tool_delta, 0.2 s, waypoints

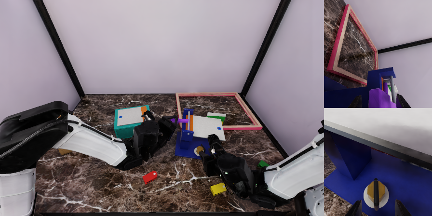R 181 526 325, -28 41 87, 95 0 31, 40. L 44 424 409, 55 12 83, 28 -96 -5, 42. Camera 581, -1 65 76, 100 1 0

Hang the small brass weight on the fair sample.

R503498501501501501499 L498499499500499500501
